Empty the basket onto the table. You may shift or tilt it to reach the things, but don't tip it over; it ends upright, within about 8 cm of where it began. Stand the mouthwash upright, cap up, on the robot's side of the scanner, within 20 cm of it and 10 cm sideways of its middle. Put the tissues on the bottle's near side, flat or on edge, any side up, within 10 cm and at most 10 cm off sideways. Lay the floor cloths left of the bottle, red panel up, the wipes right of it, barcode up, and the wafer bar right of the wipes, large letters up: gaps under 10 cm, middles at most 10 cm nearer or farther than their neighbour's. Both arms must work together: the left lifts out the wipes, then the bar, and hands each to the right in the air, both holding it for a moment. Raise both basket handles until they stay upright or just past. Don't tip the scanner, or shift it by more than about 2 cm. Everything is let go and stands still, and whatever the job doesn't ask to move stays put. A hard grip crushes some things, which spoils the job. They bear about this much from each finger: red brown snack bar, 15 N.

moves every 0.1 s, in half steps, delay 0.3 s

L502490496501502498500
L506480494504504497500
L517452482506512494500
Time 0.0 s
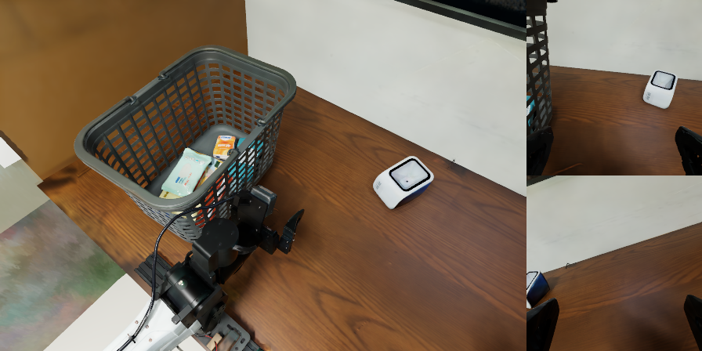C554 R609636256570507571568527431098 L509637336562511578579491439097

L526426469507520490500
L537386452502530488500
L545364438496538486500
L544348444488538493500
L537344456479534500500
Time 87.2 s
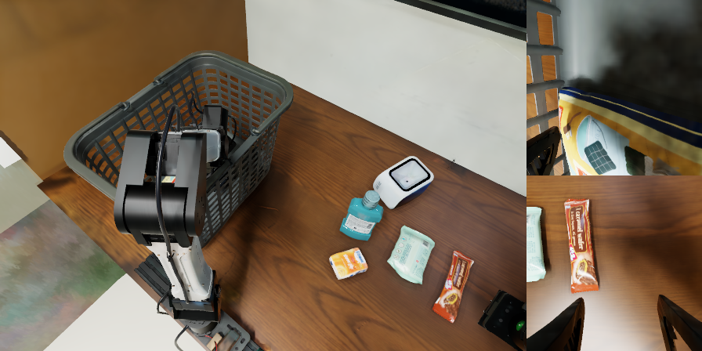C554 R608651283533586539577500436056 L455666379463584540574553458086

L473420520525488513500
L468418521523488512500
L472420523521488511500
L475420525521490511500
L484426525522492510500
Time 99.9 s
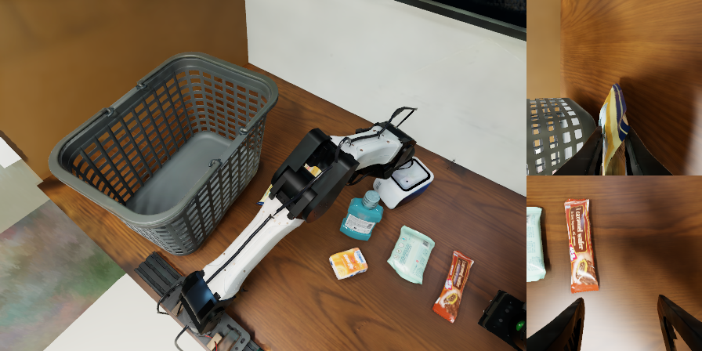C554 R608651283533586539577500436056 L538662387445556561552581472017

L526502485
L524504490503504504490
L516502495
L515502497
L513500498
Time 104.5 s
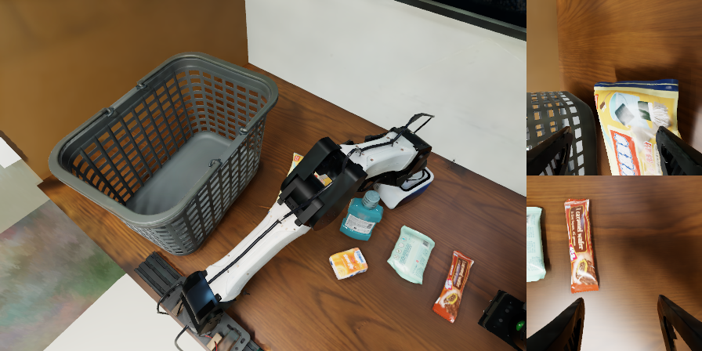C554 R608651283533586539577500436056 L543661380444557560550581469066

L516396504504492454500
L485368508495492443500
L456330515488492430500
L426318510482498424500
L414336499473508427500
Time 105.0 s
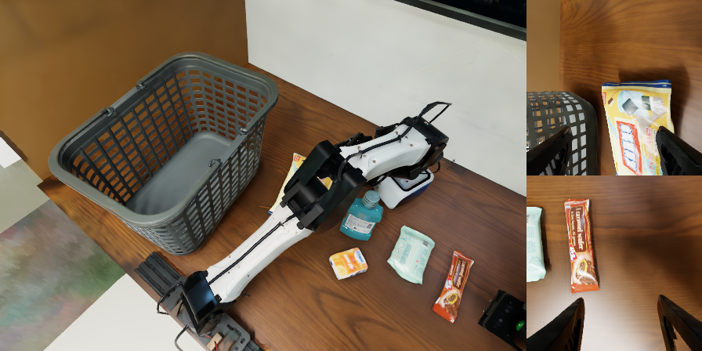C554 R608651283533586539577500436056 L547651378449562560557576470066

L414368483471522432500
L421386478471532432500
L416402475478536436500
L412408478484538437500
L417430478490536447500
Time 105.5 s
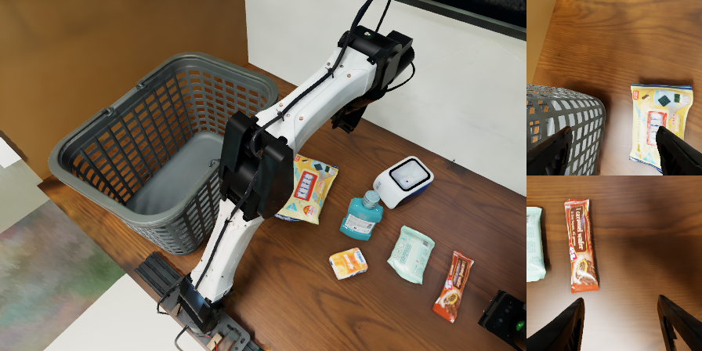C554 R608651283533586539577500436056 L528618383480583553586541469066

L428448482494534452500
L458472482495530463500
L479482484497526471500
L507484483501522478500
L515480485503516481500
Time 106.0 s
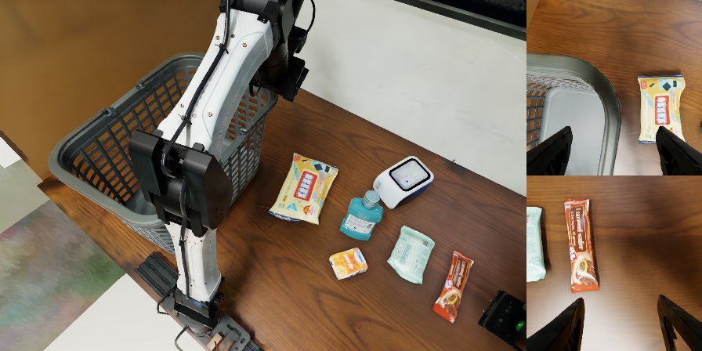C554 R608651283533586539577500436056 L503604383511588547590511459066

L519476485504512484500
L515474485505508487500
L512474486506506489500
L511474488506504489500
L509478491505504491500
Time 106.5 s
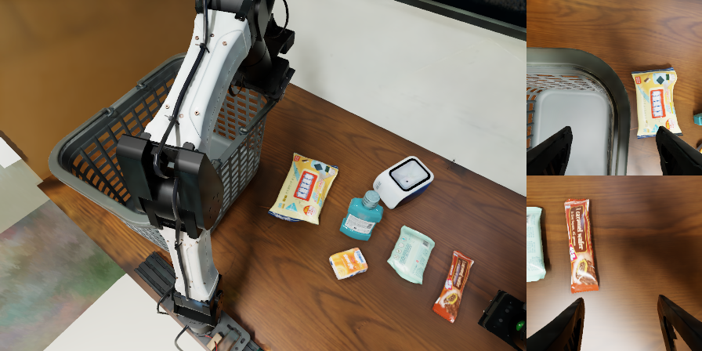C554 R608651283533586539577500436056 L501605382520588542588503452066

L507488495504502493500
L503496499
hold
hold
hold
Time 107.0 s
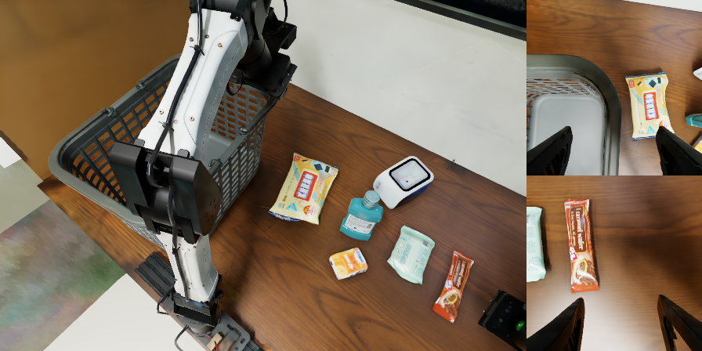C554 R608651283533586539577500436056 L502602381525586544587500450066

hold
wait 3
L500506500499500502460
L500510500500500500460
L499522502500500500480
L498532499
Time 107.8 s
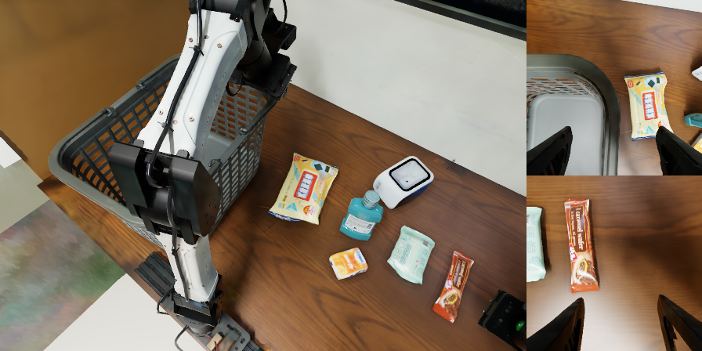C554 R608651283533586539577500436056 L502602381526586544586500450057

L497538496
L498540495497502501500
L498532495
L500524496
L501512498
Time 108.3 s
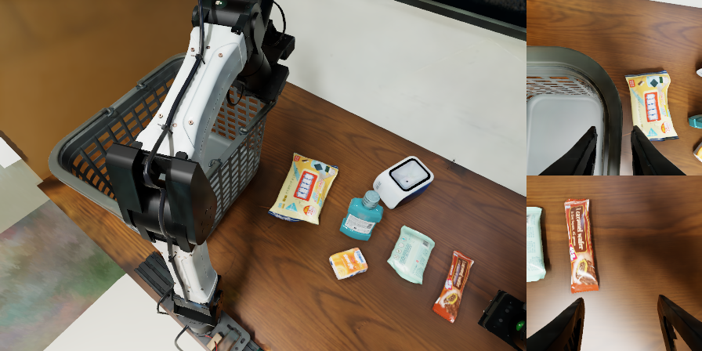C554 R608651283533586539577500436056 L502608381526586544587500450027

hold
hold
hold
L501498498502502501495
L501498498500502500495
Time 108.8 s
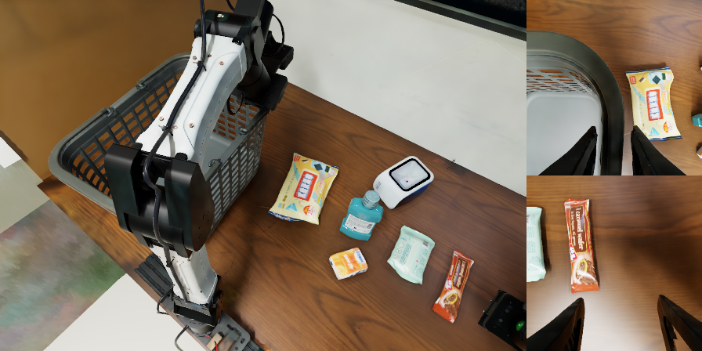C554 R608651283533586539577500436056 L502612380526586543587499450027

L500500500500502500495
L502500501500502500495
L500500500500500500495
L500500500500500500495
L500500500500500500495
L500500500500500500495
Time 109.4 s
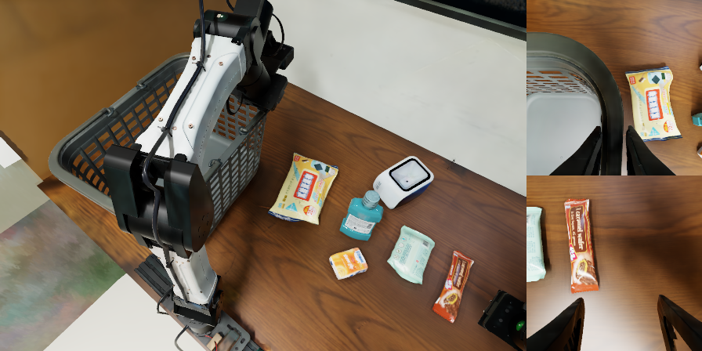C554 R608651283533586539577500436056 L502612380526586543586500449019

L500500500500500500495
L500500500500500500495
L500500500500500500495
L500500500500500500495
L500500500500500500508
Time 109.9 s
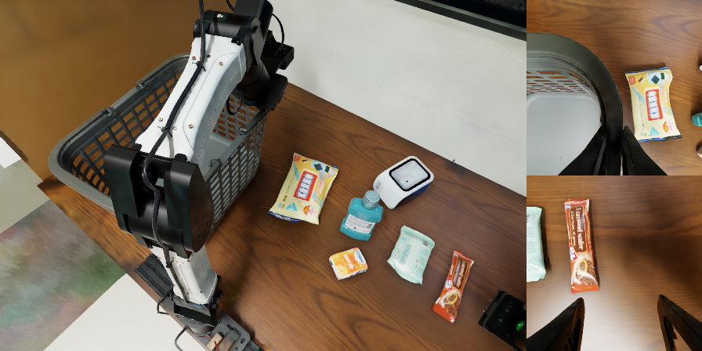C554 R608651283533586539577500436056 L502612380526586543586499449013

hold
hold
hold
L500496500
L498490499
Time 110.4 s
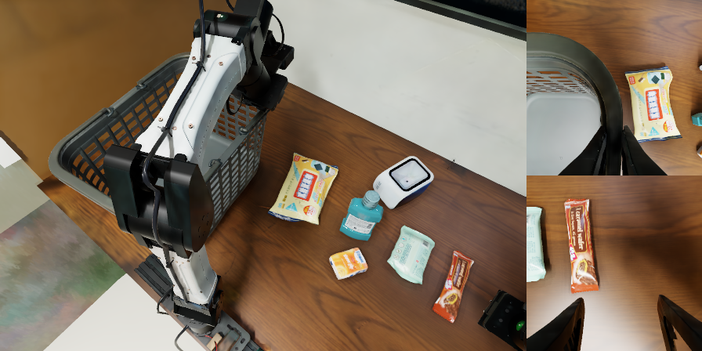C554 R608651283533586539577500436056 L502612380526586543586499449013

L496478498503500499500
L497466496
L494454494506500497500
L494444499511498497500
L492438498512496495500
L490434493514496494500
L489436492514496494500
L485434485514496494500
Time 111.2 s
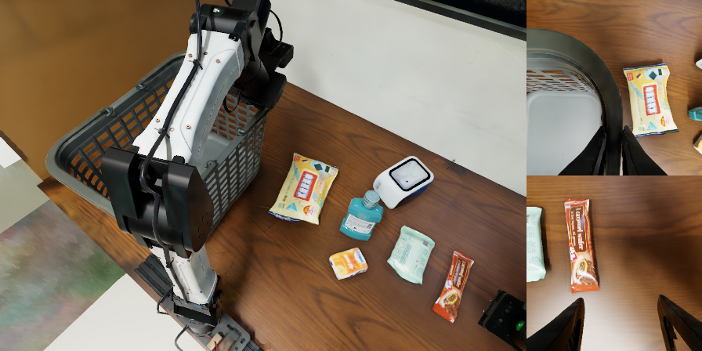C554 R608651283533586539577500436056 L501609378527587542585499448013

L487436486514496494500
L488440489514496494500
L490452493514498496500
L493460496511498497500
L495466497508498498500
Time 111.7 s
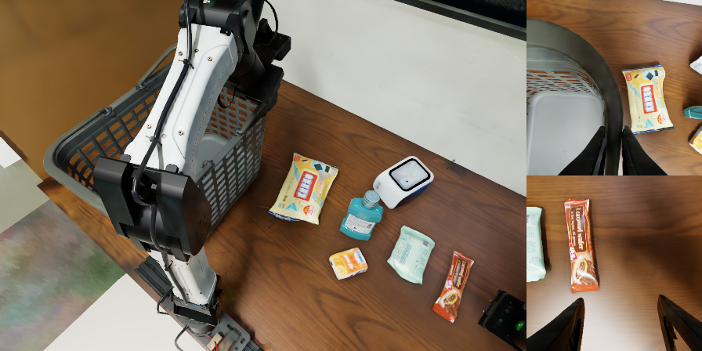C554 R608651283533586539577500436056 L500604376528585544585498448013

L496468500508498498500
L495470502507496499500
L495472502507496499500
L496476503507496499500
L496484503505498498500
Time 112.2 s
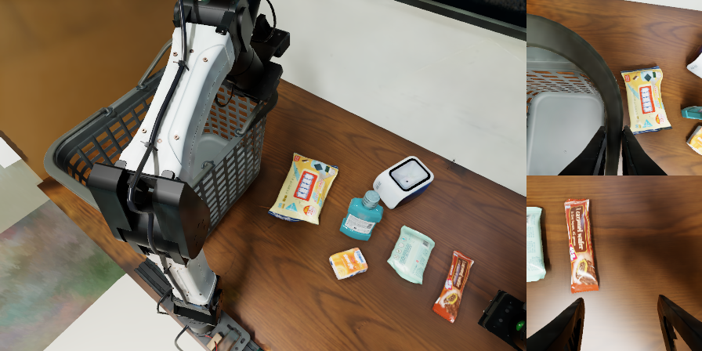C554 R608651283533586539577500436056 L500601375529584545585498448013

L499490502
hold
L503512504
L503514504
L503512504
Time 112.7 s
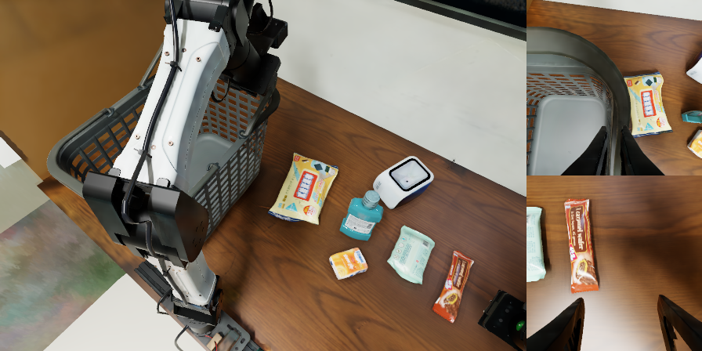C554 R608651283533586539577500436056 L499597375530582549586500449011

L502514501
L502514501
L502514501
L502514501
L502514501
L502512501
L502508501
L502506501
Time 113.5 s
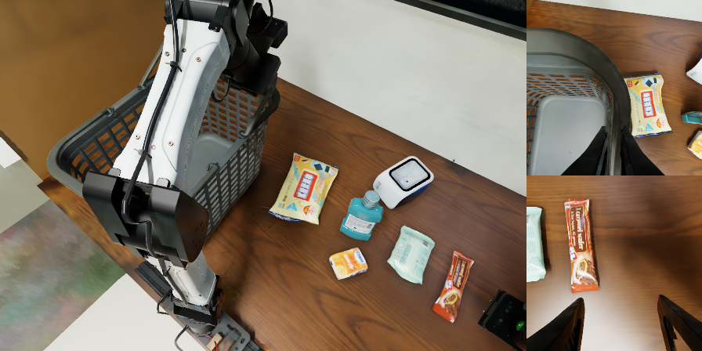C554 R608651283533586539577500436056 L499597375530582549586500449011

hold
hold
hold
hold
L500500500500500500506
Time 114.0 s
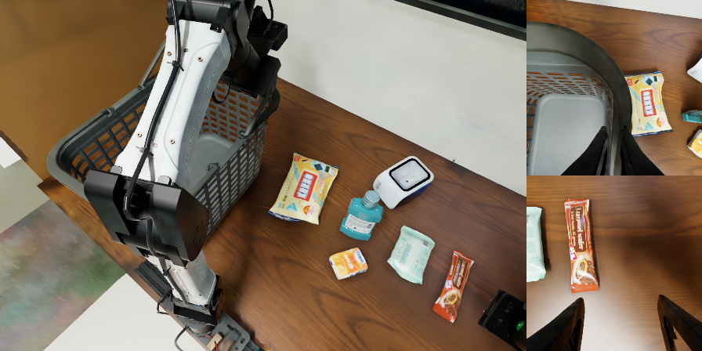C554 R608651283533586539577500436056 L499598375529582548586499449011

hold
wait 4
L498496499505500498500
L496492495510500494500
L492482482523500487500
L487462468535500480500
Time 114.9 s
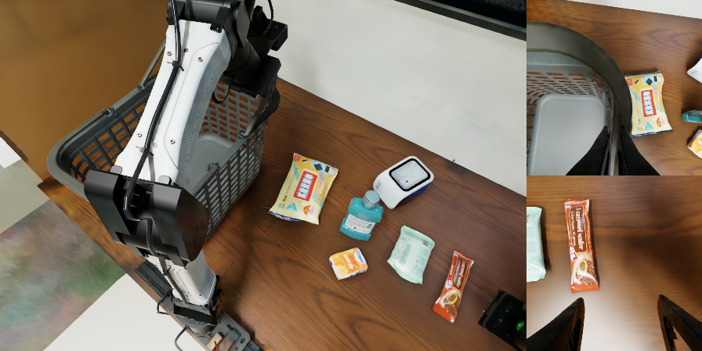C554 R608651283533586539577500436056 L499598376529582549586499449008

L481448451547500471500
L479450446554502468500
L480464439552502467500
L483474439550504466500
L484482441548506465500
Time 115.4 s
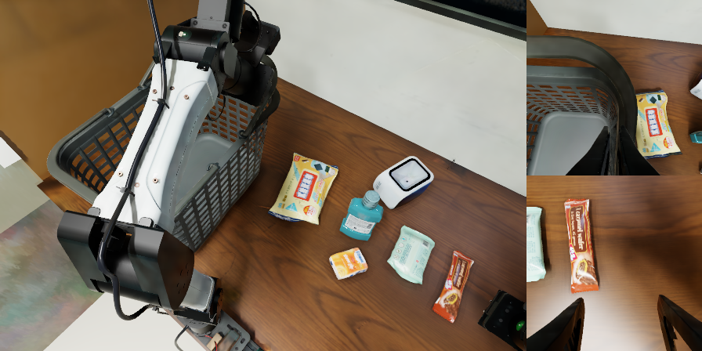C554 R608651283533586539577500436056 L497596375536566566587503450008

L484488441548508466500
L490494442541508470500
L494500444536510472500
L498500458526510477500
L499502468516508483500
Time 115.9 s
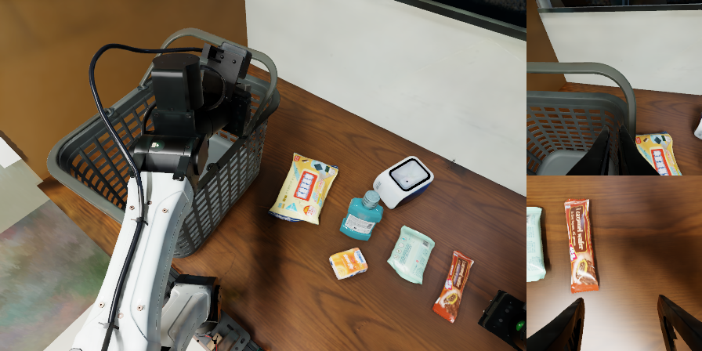C554 R608651283533586539577500436056 L491591367545524586588505453008

L503498477507506490500
L504496484503504495500
L501494489
L502492492
L502492492
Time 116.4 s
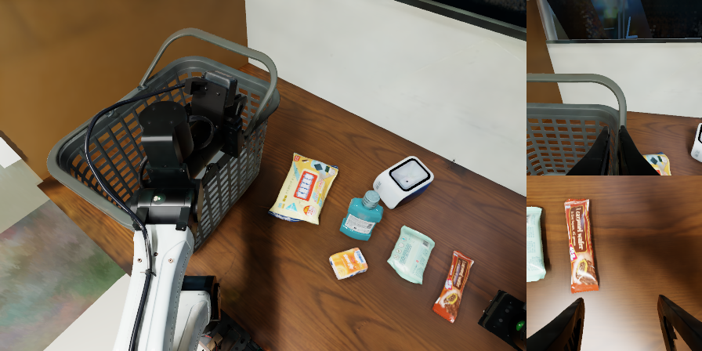C554 R608651283533586539577500436056 L490591360549503587587502451008

L500492491
L499494493
L500496496
hold
hold
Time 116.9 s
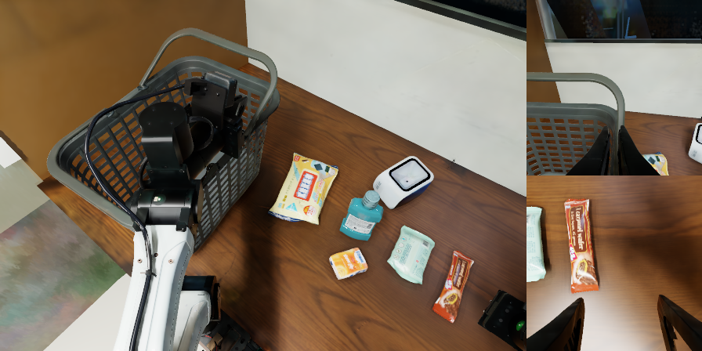C554 R608651283533586539577500436056 L490591360549503587587501451008

hold
hold
hold
hold
hold
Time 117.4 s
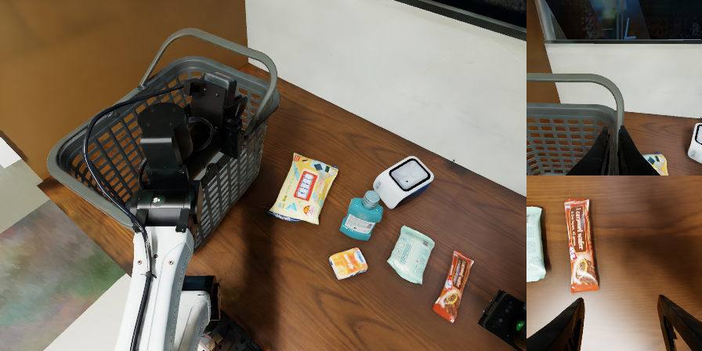C554 R608651283533586539577500436056 L490591360550503587587502450008

hold
hold
L502502508491500504531
L508504515482500508531
L516502529464500521516
L522488539457500534500
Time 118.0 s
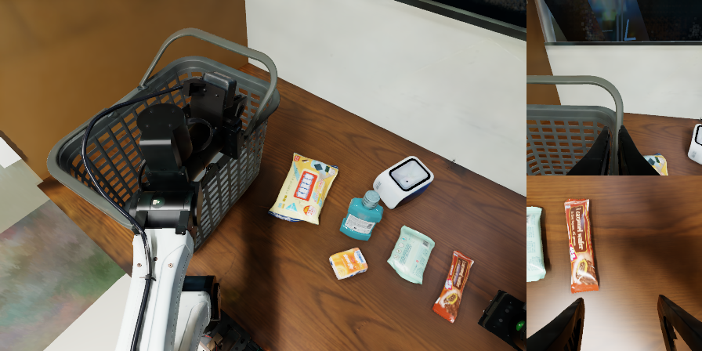C554 R608651283533586539577500436056 L490591359550503587587502450015

L525482550451502544500
L522484557450502550500
L521488561449502552500
L519494562449502552500
L515498556460502544500
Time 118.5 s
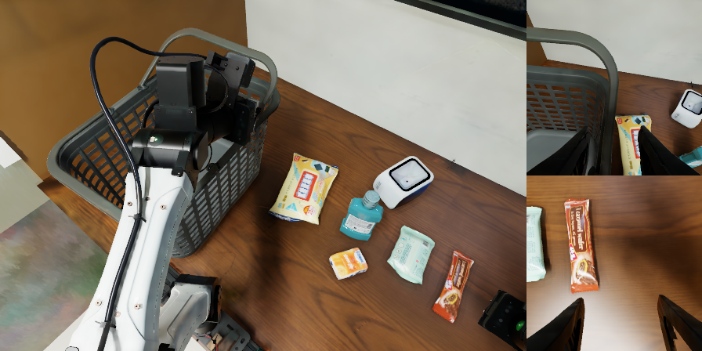C554 R608651283533586539577500436056 L495597364549545575586492449038

L513502552470502539500
L510514540482502529500
L511520535490502522500
L505516521496502516500
L503510515498504512500
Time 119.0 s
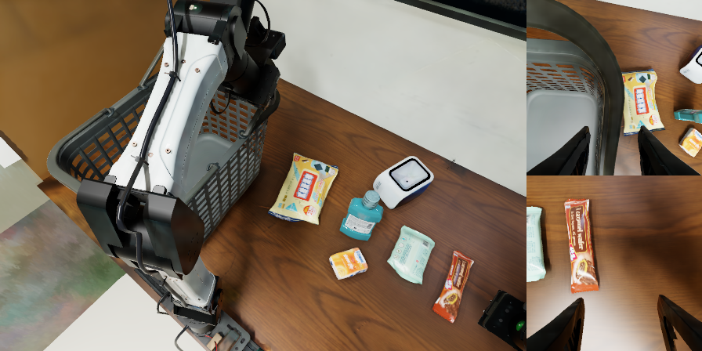C554 R608651283533586539577500436056 L499601372533582546586494450038

L502502510500504509500
L505496507502504505500
L504494505503504506500
L504492505504504505500
L504494505504504505500
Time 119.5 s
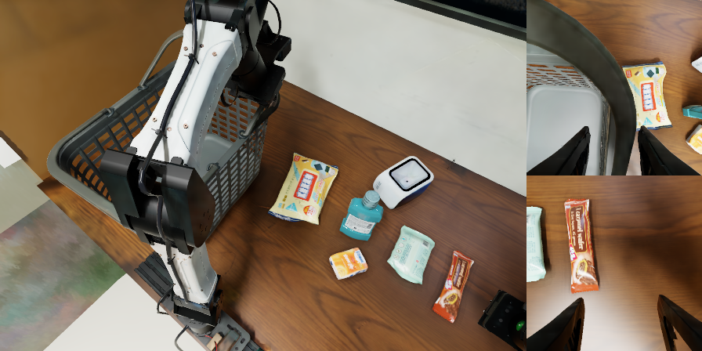C554 R608651283533586539577500436056 L500606377526588540587497450038

L504494505503504504500
L504494505503504504500
L501496503
hold
hold
